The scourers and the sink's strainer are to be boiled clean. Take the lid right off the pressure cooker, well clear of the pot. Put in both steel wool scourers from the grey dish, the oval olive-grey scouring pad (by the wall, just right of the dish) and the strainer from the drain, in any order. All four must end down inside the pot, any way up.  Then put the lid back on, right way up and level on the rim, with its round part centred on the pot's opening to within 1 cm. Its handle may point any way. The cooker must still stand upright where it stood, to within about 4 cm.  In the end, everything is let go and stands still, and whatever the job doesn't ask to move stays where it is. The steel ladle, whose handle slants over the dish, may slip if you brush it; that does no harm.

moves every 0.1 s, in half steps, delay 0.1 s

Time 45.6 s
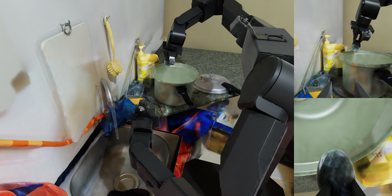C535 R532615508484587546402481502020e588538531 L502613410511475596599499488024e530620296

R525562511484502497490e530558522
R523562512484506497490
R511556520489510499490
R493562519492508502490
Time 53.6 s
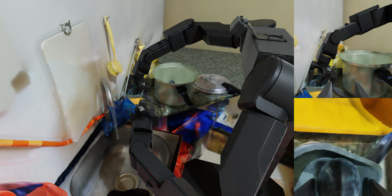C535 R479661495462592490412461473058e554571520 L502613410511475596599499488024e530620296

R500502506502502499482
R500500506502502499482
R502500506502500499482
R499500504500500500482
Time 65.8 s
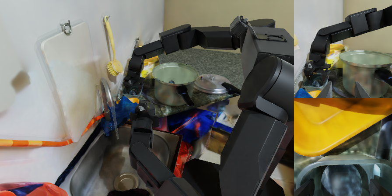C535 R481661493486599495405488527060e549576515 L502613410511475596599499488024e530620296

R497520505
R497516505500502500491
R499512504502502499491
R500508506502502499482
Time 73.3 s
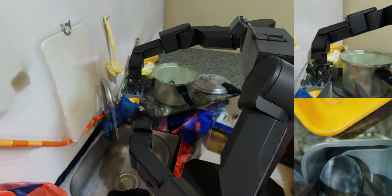C535 R486660497499600496405500533047e548575515 L502613410511475596599499488024e530620296

hold
hold
hold
hold
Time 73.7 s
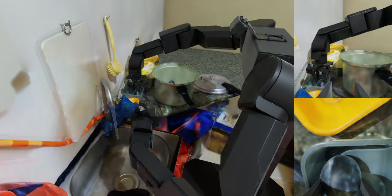C535 R486660497499600496406500533040e548575515 L502613410511475596599499488024e530620296

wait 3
R494494502502502506500
R490490503503502510500
R492490502504500511500
R492492509504502513500
R494494513502502512500
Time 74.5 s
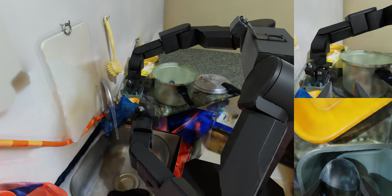C535 R484660497492600499406493534040e549575515 L502613410511475596599499488024e530620296

R497498509501502510500
R500504506500502506500
R506508504
R507506508
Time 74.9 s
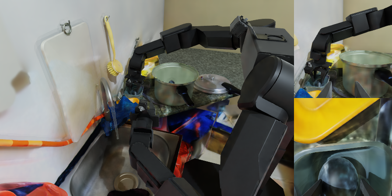C535 R482660497487599500407488534040e550575516 L502613410511475596599499488024e530620296

R505502509
R503500510500502500518
R503500510500502500518
R503500510500502500510
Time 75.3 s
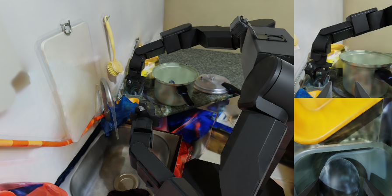C535 R482660497488599500406488534052e550576516 L502613410511475596599499488024e530620296

R503502510
R502502508
R503502503
hold
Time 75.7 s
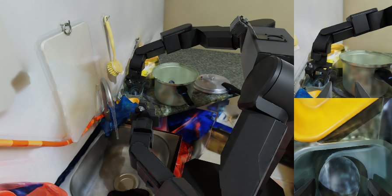C535 R483660497488599500407488534057e551576517 L502613410511475596599499488024e530620296

hold
hold
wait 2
R504500499501502496500
R506502498501504491500
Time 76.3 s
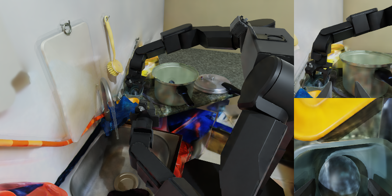C535 R483660498488599500407488534057e551576517 L502613410511475596599499488024e530620296

R503508495498504494500
R495512497
R496518495
R496520493
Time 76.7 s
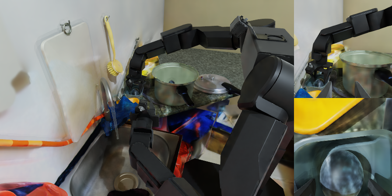C535 R484661499490600500408491537057e551576517 L502613410511475596599499488024e530620296

R494514489
R493512485
R491512486
R494512487
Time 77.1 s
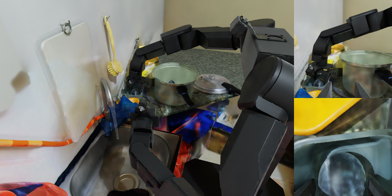C535 R484663499491600500408491537057e551577516 L502613410511475596599499488024e530620296

R494508489
R494504489
R494504489
R494504489
R494504489502496499495
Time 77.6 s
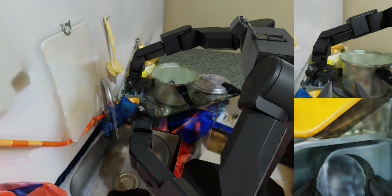C535 R484664499491600500408491538057e550578516 L502613410511475596599499488024e530620296

R497502490502498499495
R498500494502500499492
R499500498500500500492
R499500496500498500492
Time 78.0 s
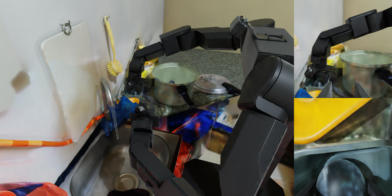C535 R483664498491600501407491537047e549578515 L502613410511475596599499488024e530620296

R499498496500500500492
R499498498500500500492
R500498500500500500492
R500498500500500500492
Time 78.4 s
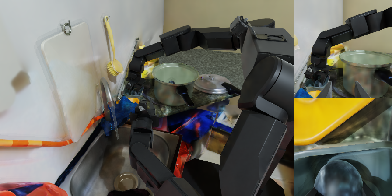C535 R483665498491600501407491536035e549578515 L502613410511475596599499488024e530620296

R500498500500500500492
R500498500500500500495
R500498500500500500495
R498498501500500500506
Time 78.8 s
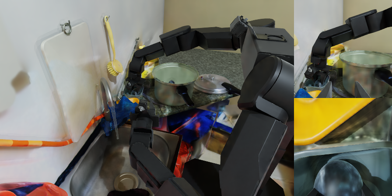C535 R483665498491600501407491536034e549578515 L502613410511475596599499488024e530620296

R498498501
R499500498
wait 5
R499494498
R500490500
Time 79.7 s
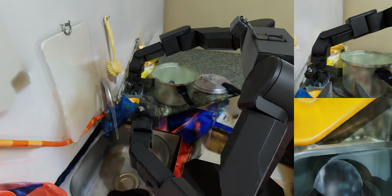C535 R483665498491600501407492537034e549578515 L502613410511475596599499488024e530620296

R501488502
R503484501
R501486502
R497486505
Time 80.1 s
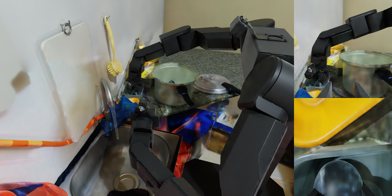C535 R484664497492600501407493536034e549578515 L502613410511475596599499488024e530620296

R496488506
R496488508
R496488508
R497488509
R497492505
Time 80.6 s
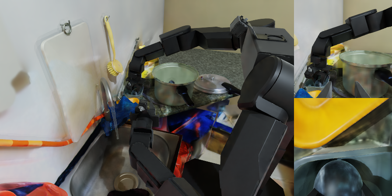C535 R484663497492600501407492536034e549578515 L502613410511475596599499488024e530620296

R501496504
R502498506
R502500508
R502500508
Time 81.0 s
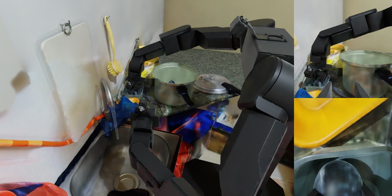C535 R483663497491600501407492536034e549577515 L502613410511475596599499488024e530620296

R501500504
hold
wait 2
R500488500
R502474499
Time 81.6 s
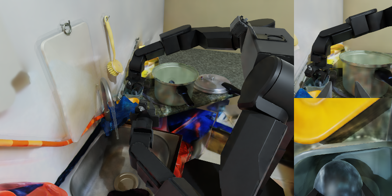C535 R484663498492600501407492536034e550577516 L502613410511475596599499488024e530620296

R502452499
R504438501499498503500
R506424500
R508416499497498505500
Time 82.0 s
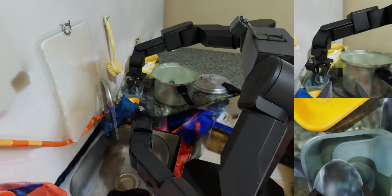C535 R485654498492600501407492536034e552572518 L502613410511475596599499488024e530620296

R511404496498496507500
R518398496496496506500
R526398496496494508500
R535402497498494507500
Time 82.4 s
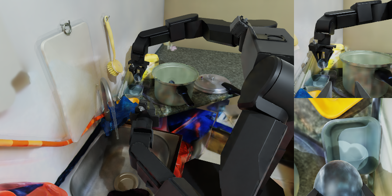C535 R489636498490599499407491535034e559563523 L502613410511475596599499488024e530620296

R553430495497494505500
R561452495497494505500
R558474492497496503500
R561486493499496503500
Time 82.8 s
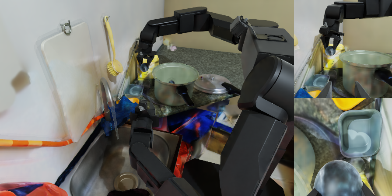C535 R500623499486599498406488533034e572557530 L502613410511475596599499488024e530620296

R566492489497494503500
R577496492497494503500
R549496495
R549502490496494501500
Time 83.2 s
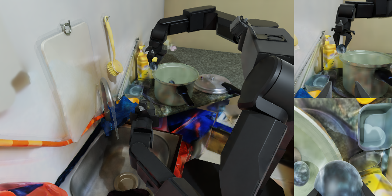C535 R511622499485599497406487531034e583556534 L502613410511475596599499488024e530620296

R558506492497494503500
R575508499497494505500
R573524499494490506500
R569540492492484509500
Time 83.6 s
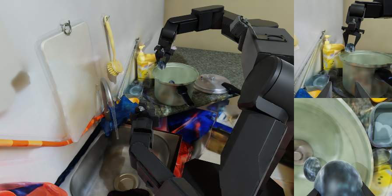C535 R523622498479598493405482527034e595557536 L502613410511475596599499488024e530620296

R552562492490482507500
R534574495490482509500
R517554494492492502500
R513552494496496499500
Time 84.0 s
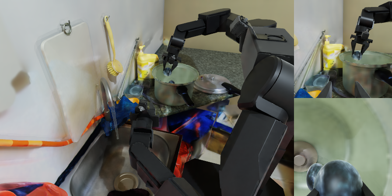C535 R529632498474596487404476517033e603561538 L502613410511475596599499488024e530620296

R503562495495496504500
R510578497496496499500
R510584499
R503582501
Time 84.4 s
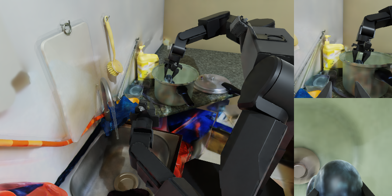C535 R530643498470594483405473515033e603565538 L502613410511475596599499488024e530620296

R503586501
R506586494500498494500
R503580497
R505562496
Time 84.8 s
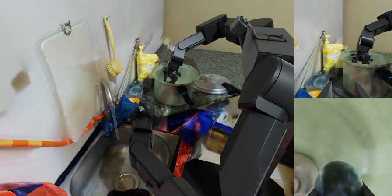C535 R529656499470594484405472515033e600569537 L502613410511475596599499488024e530620296

R505546496
R501528497499500496521
R501522497499500496521
R503520495499500496514
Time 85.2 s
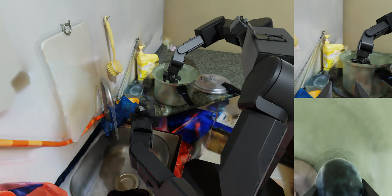C535 R529659499471594483405473516052e599571537 L502613410511475596599499488024e530620296

R503518495
R504518494
R504518494
R503514495
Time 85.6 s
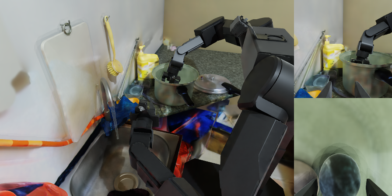C535 R530660498471594483405474516053e598572537 L502613410511475596599499488024e530620296

R501484497
R498456501
R496424499
R489400499502498506500
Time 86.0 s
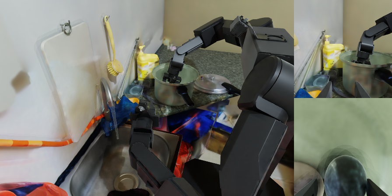C535 R531659497476595483404478515053e598571537 L502613410511475596599499488024e530620296

R489382506502500508500
R490378503501500508500e541462504
R492376502501500508500e540464502
R494378502501500508500
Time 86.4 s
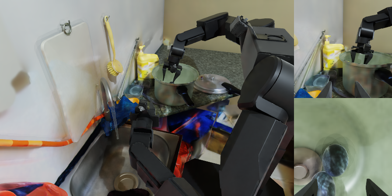C535 R531641497477596483403479515053e602565538 L502613410511475596599499488024e530620296

R492376502501500508500
R492376502501500508500
R494420506502500508500
R496462506502502508500
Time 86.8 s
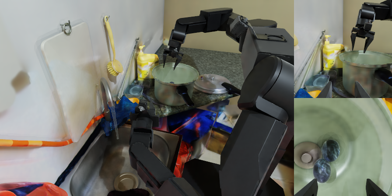C535 R530620497475595482404478515053e605559538 L502613410511475596599499488024e530620296

R504488505
R508492504
R507492502
R507492502
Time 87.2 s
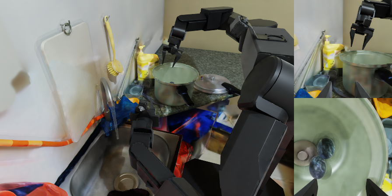C535 R529618497474595484404476515053e606558538 L502613410511475596599499488024e530620296

R506494500
R504496499
R502496499
R499496498
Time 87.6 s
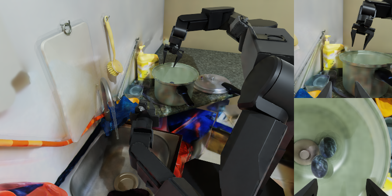C535 R530618497474595484404476515053e607557538 L502613410511475596599499488024e530620296

hold
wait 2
R475494514506502498510
R450490529511504496510
R424488537517508494506
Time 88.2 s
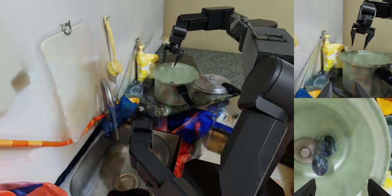C535 R529617499474596486404476516059e605557537 L502613410511475596599499488024e530620296

R416490533516510491500
R421494534517510488500
R421494540519510488500
R419494536517510488500
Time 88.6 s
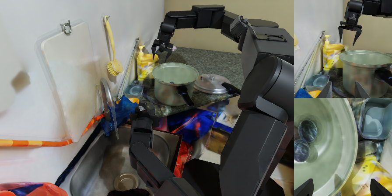C535 R516615506480598499404480518062e592555536 L502613410511475596599499488024e530620296

R419496536517510488500
R444498529512508492500
R446508528514508491500
R441518534517508488500
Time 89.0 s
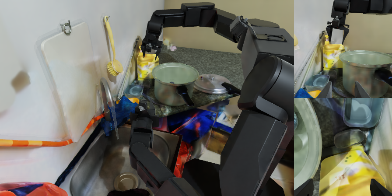C535 R504614512486599510404484521062e577552531 L502613410511475596599499488024e530620296

R439518526516506491500
R451528518515504493500e436490466
R470542524515504493500e452498474
R475542521512504492500
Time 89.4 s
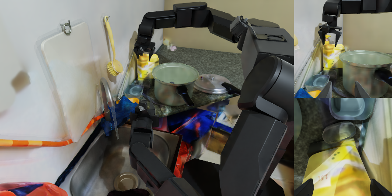C535 R496619516492598518403488523062e567551527 L502613410511475596599499488024e530620296

R479526507507502496500
R487528504505502496500
R494536502504500494500
R494538500504500494500
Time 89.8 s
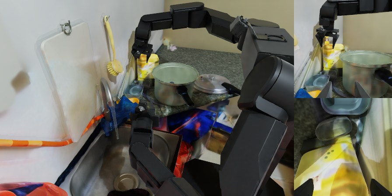C535 R493622518494597522404488524062e563551525 L502613410511475596599499488024e530620296

R491532497
R491528499
R494528500
R494528500503500497500
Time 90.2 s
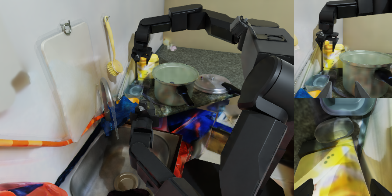C535 R493626519495597523404489524062e562554524 L502613410511475596599499488024e530620296

R491526497
R490518495
R492514494
R492510496
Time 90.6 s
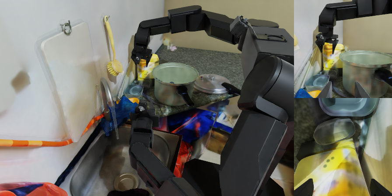C535 R493628519496597524404490524062e561555524 L502613410511475596599499488024e530620296

R492510496
R492510496
R494510496
R496508495
R497504499
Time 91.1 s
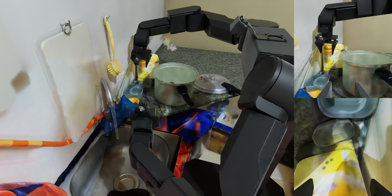C535 R492629519496597524403490524062e560555523 L502613410511475596599499488024e530620296

hold
hold
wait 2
R503516501503500495500
R505532503504500492500
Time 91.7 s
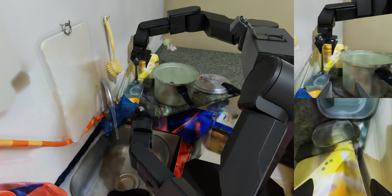C535 R492630519496597525403490524062e559556523 L502613410511475596599499488024e530620296

R507552502503500491500
R510562505503500489500
R511564507503498489500
R508560506503496491500
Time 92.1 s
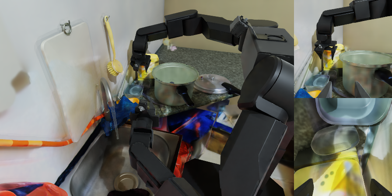C535 R492639519501596526403495523062e556560521 L502613410511475596599499488024e530620296

R508536504503498495500
R505528503501496497500
R503526503501494497500
R506532498499494496500
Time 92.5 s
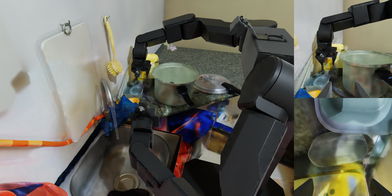C535 R494648520504596529402498519062e553565519 L502613410511475596599499488024e530620296

R501520497
R499512498500498500500
R499510503500496500500
R501516497
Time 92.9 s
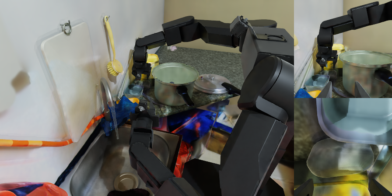C535 R494651520504596529401499516062e553568519 L502613410511475596599499488025e530620296

R501516497500496500500
R500510500
R501508496498498501518
R501510496497496499518
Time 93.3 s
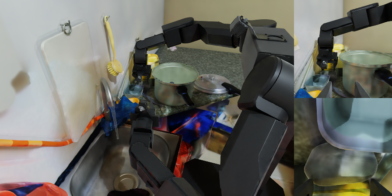C535 R494654521504596529401499514066e552569519 L502613410511475596599499488025e530620296

R501508497499496498528
R501504497500500500518
R499500498500500500510
Re497492499
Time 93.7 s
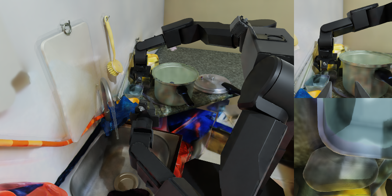C535 R494655520504596529401500513096e552570518 L502613410511475596599499488025e530620296

hold
R501496502
R500496500
R497496499
